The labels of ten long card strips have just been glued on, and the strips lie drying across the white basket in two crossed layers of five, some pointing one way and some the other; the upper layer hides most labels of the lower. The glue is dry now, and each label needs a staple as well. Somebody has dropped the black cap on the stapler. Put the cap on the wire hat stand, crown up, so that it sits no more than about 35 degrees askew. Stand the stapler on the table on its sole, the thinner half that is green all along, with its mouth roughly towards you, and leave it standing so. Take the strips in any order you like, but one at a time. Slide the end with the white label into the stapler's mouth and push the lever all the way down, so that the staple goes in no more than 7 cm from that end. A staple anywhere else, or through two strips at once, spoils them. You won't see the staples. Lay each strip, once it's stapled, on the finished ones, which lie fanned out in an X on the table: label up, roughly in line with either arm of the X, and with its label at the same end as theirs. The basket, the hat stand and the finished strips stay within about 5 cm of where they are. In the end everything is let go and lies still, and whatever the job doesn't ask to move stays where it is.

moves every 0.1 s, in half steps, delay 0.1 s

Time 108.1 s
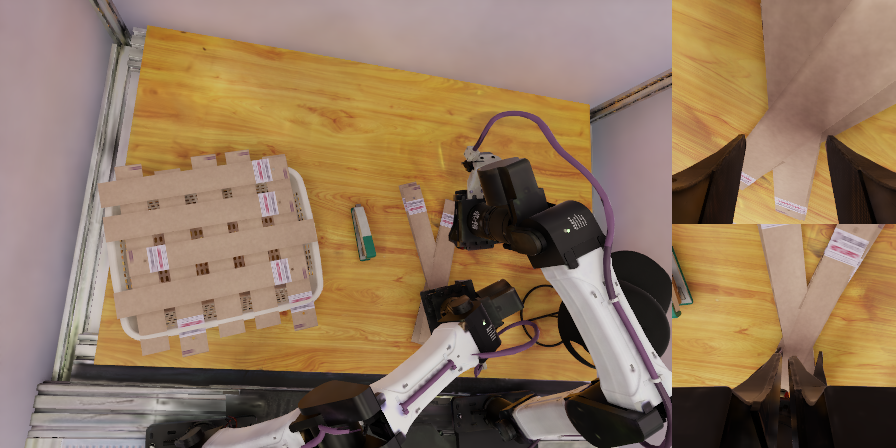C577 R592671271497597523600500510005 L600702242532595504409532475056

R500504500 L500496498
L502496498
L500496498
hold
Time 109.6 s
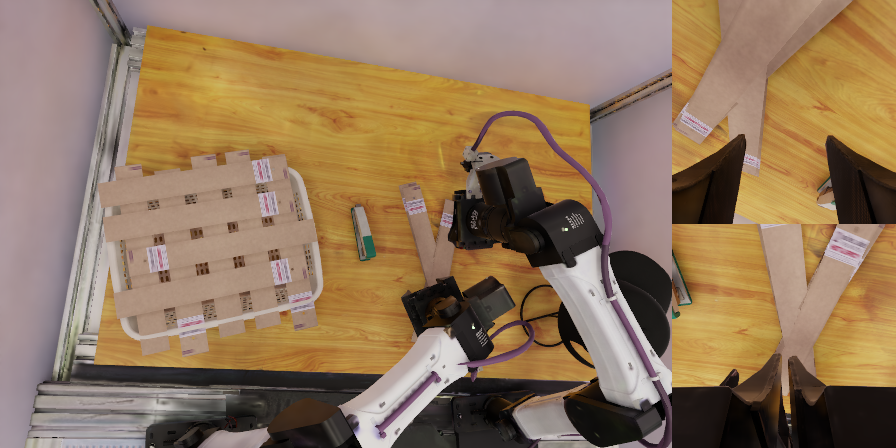C577 R592671271498597523600500510005 L583690243527596505412526459056

L426452498494470502500
L408450495492466504500
L426450498494472502500
L424444500496470500500
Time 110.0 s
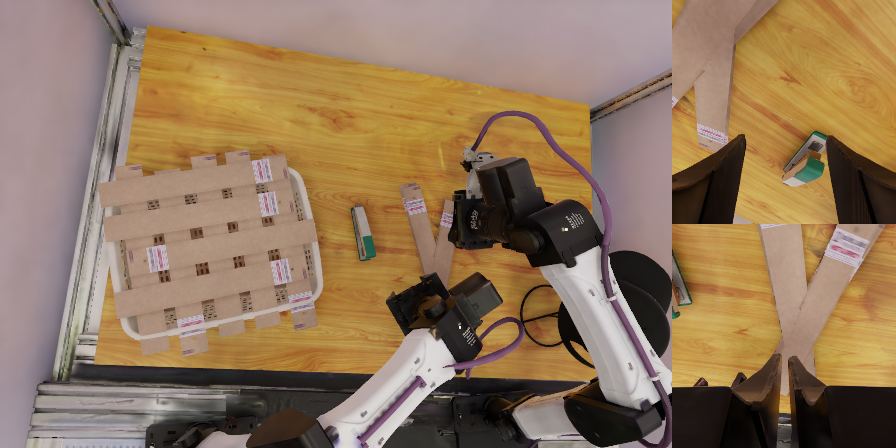C577 R592671271498597523600500510005 L573686243524597505417523449056

L420450497494470500500
L403454494492466502500
L424458495494472502500
L424456497494472500500
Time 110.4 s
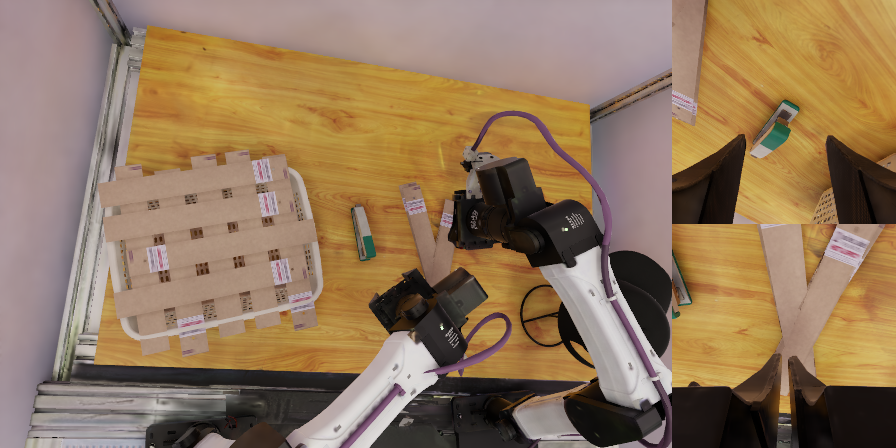C577 R592671271498597523600500510005 L561680244522597506425521437056

L421460493492470500500
L403462490490468503500
L421466491492472500500
L421466489492472498500
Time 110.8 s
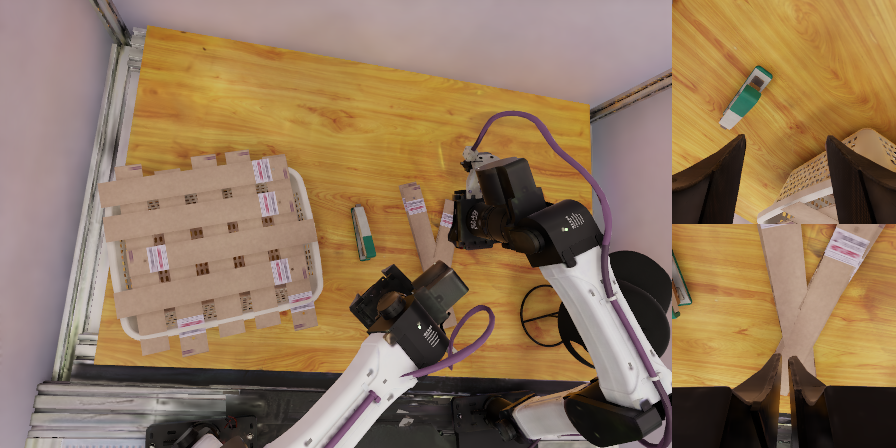C577 R592671271498597523600500510005 L552676245521598507432519429056

L421470485490472499500
L405476484488468501500
L425478486490474499500
L425480484490474499500
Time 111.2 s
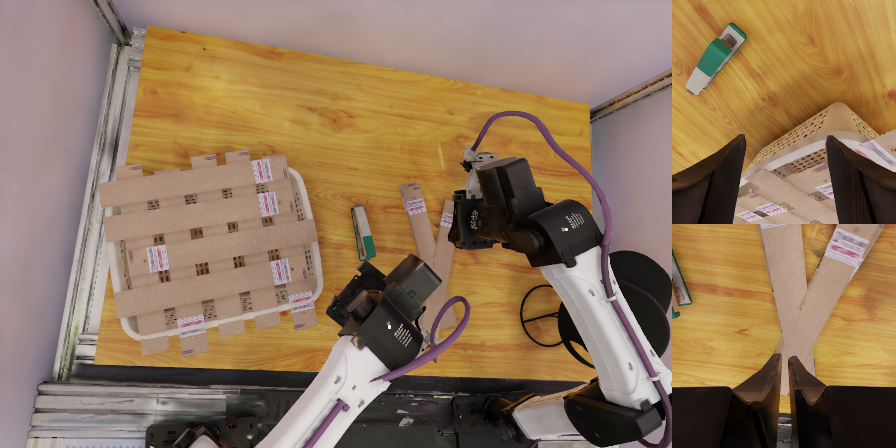C577 R592671271498597523600500510005 L540673245519598507442517420056

L425482480488474497500
L411486479486470497500
L427486482488474497500
L427486480490474497500
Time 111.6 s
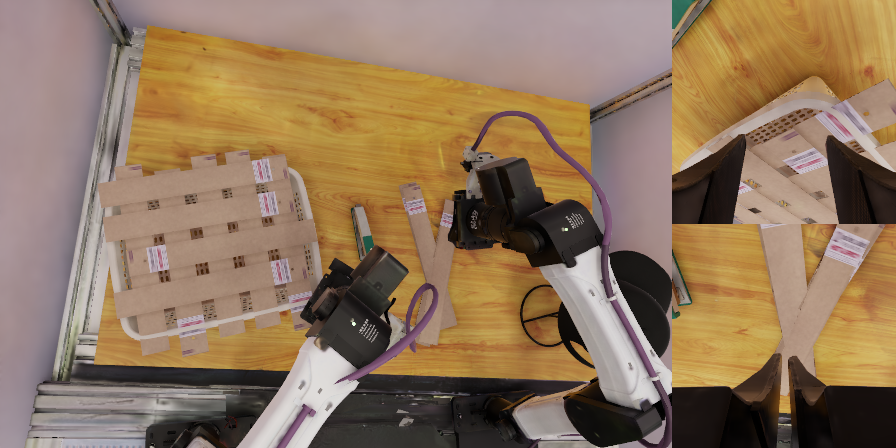C577 R592671271498597523600500510005 L528671245518598507452515413056

L428490476490474495500
L414496475486472495500
L433494480488476495500
L433492482490476495500
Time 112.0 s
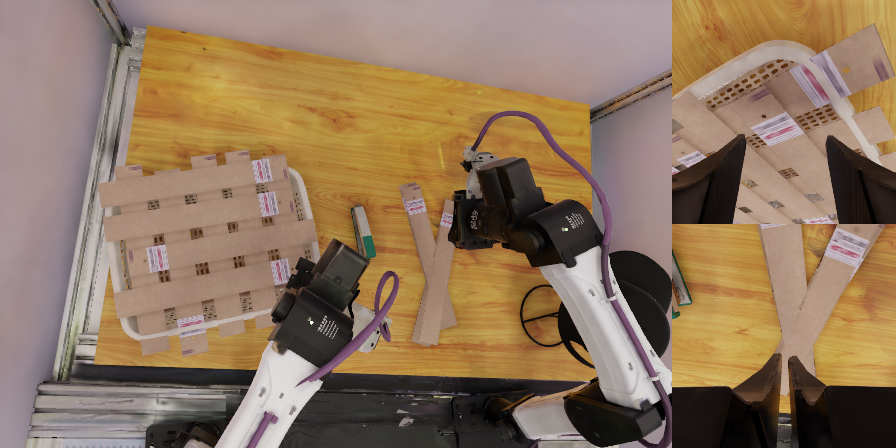C577 R592671271498597523600500510005 L514670245517598506466512407056

L435496478490478495500
L418500475488474493500
L435496478490478495500
L437496480490480493500
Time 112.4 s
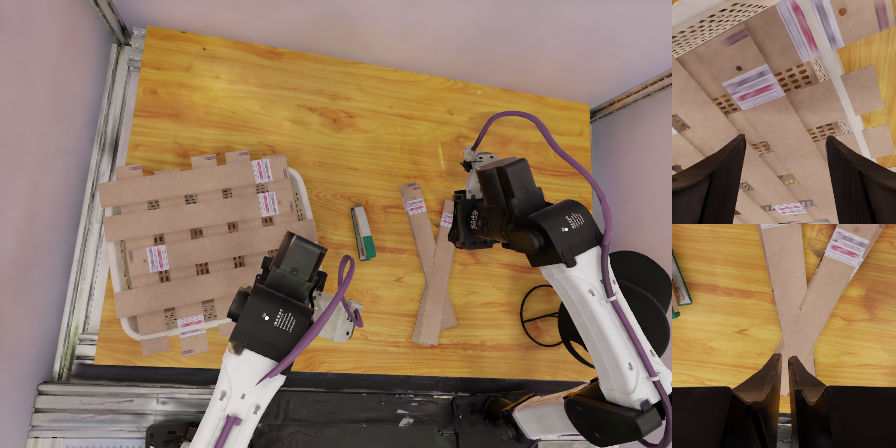C577 R592671271498597523600500510005 L502670245517598506480509402056

L439498478490482493500
L422502477487478491500
L437498480492482492500
L441498477492484492500
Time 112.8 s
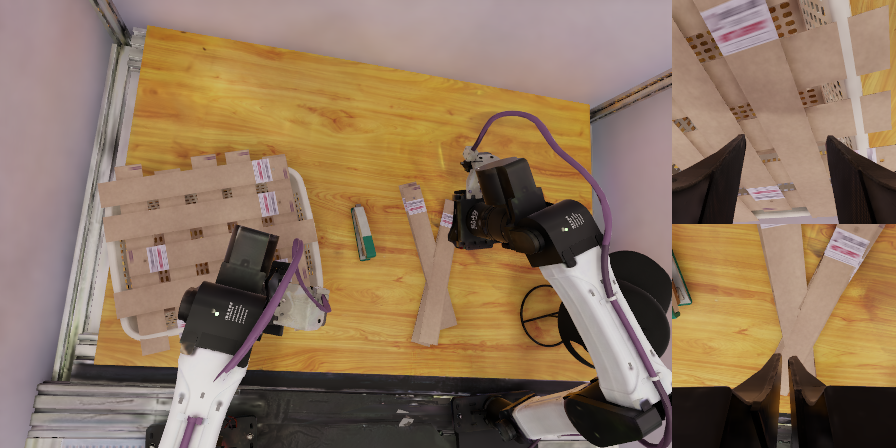C577 R592671271498597523600500510005 L492670245518598506491507401056

L443498477491484490500
L428500476489480491500
L441500479491482490500
L449500479491486490500
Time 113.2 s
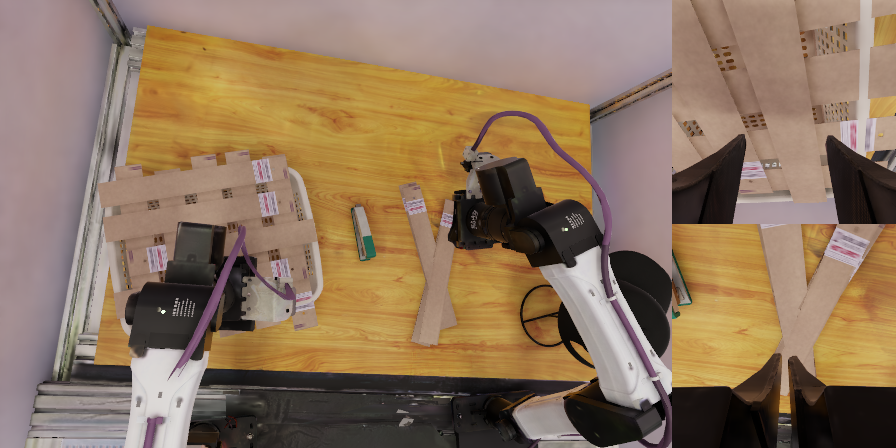C577 R592671271498597523600500510005 L480671244519598506503506400056

L461500480491488490500
L459502480491488490500
L459502482491488490500
L471502486491490490500
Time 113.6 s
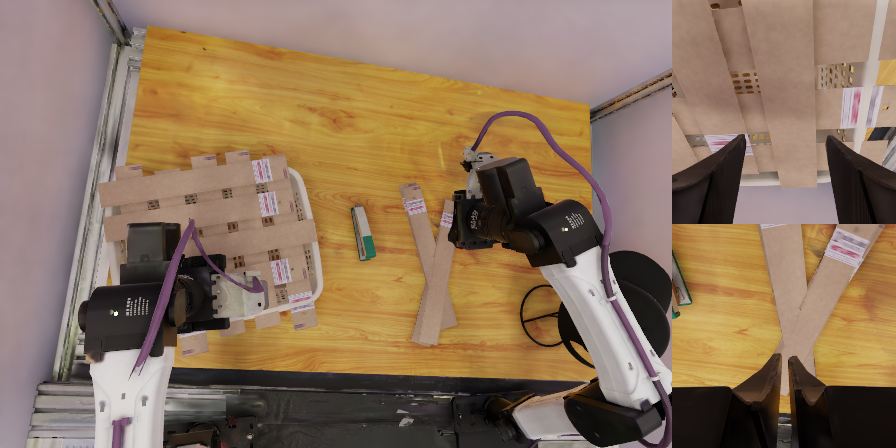C577 R592671271498597523600500510005 L471671243519598506512504401056

L481502487491494490500
L487502491493494490500
L490500495493496490500
L492498496495496490500
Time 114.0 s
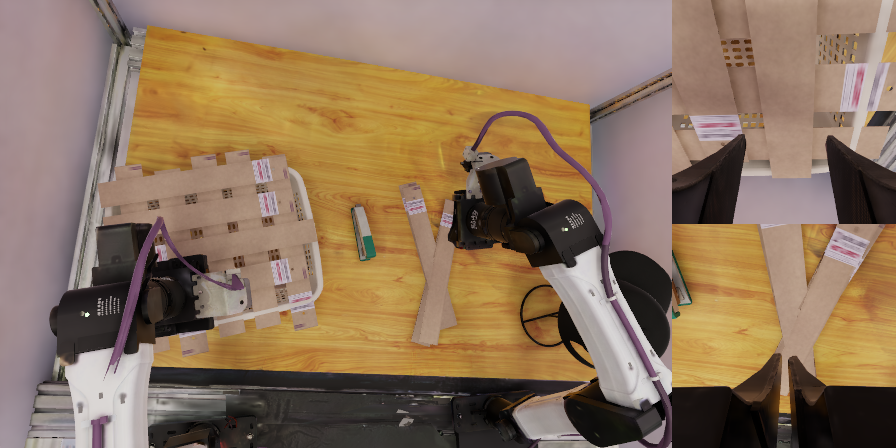C577 R592671271498597523599500510005 L466671242520598506517502401056

L492498496495496490500
L492496498496496492500
L494494498498496492500
L498492500498498492500
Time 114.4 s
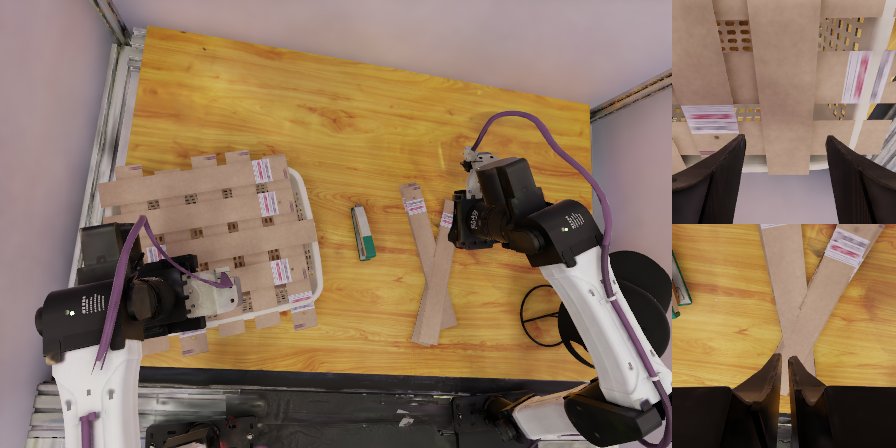C577 R592671271498597523599500510005 L463672241521598505519501402056

L504492500498498492500
L506492500498500492500
L508492500498500492500
L510494499498500492500
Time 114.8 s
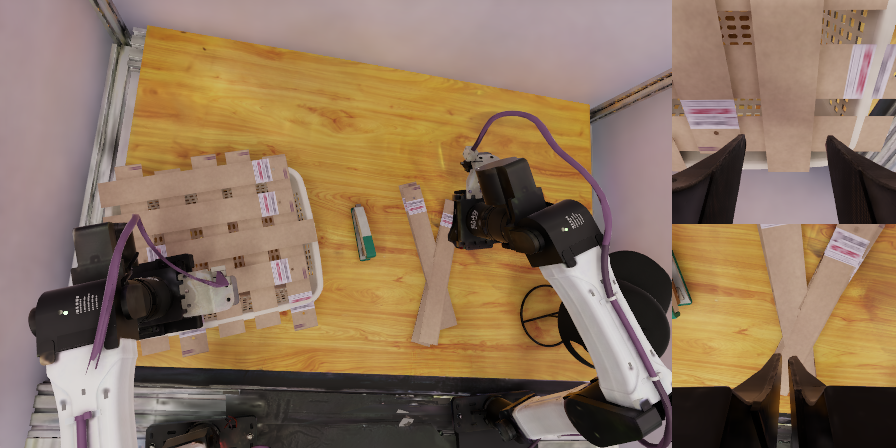C577 R592671271498597523599500510005 L462672241521598505520500402056

L508494500498500492500
L508494500498500494500
L506496500
L504498498
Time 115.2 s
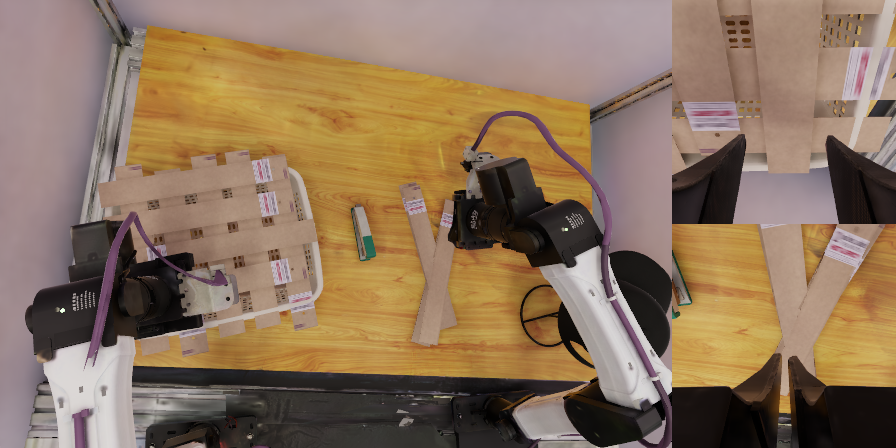C577 R592671271498597523599500510005 L463671241523597504520499402056

hold
hold
hold
hold
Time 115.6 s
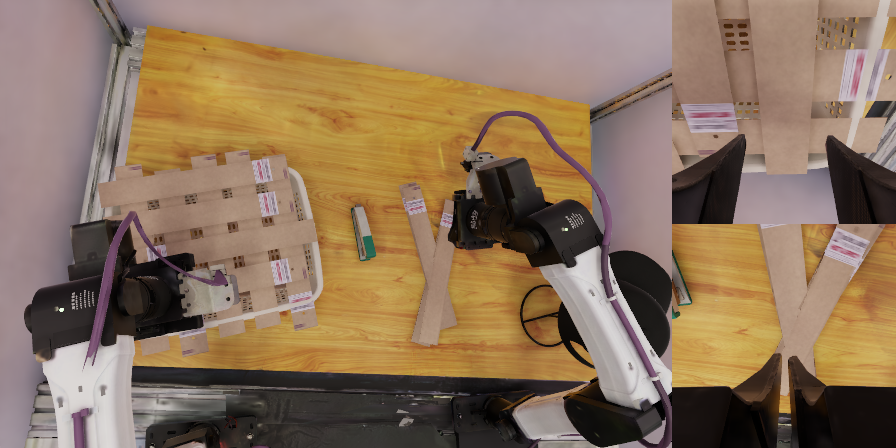C577 R592671271498597523599500510005 L464671241524597503520498402056

L500516504500498500500
L502530508
L502534508
L504542506
L504542504
L504538504
L502532504
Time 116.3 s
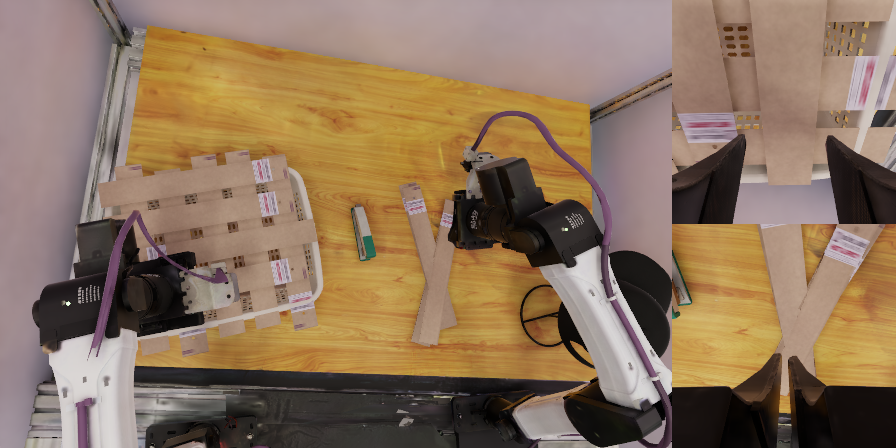C577 R592671271498597523599500510005 L463675242524597503520498402056

L502530500
L504530496
L506534492
L506530492
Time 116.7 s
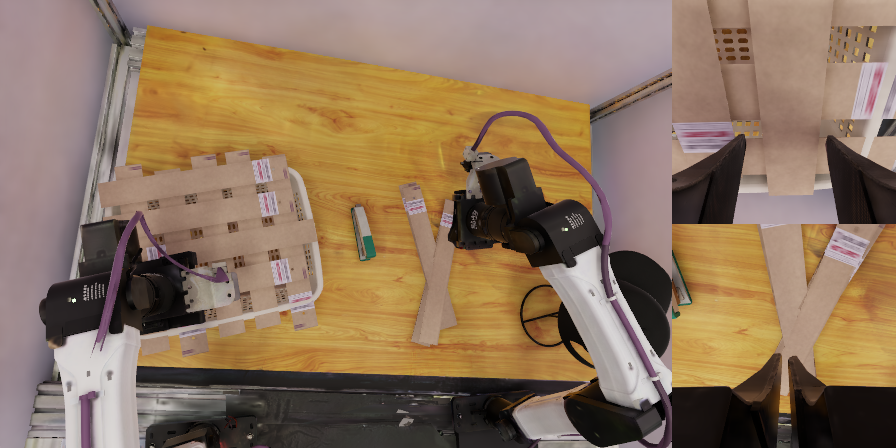C577 R592671271498597523599500510005 L463678242524597503520498402056

L504522494
L504514498
L502510498
L504510498
